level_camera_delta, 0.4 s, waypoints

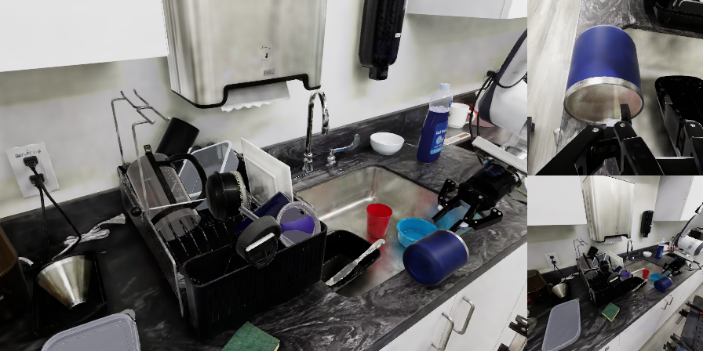R 398 466 630, -76 54 -35, -51 -17 84, 37. Camera 690, 0 48 88, 100 1 0

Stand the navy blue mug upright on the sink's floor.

R457530479500500500499
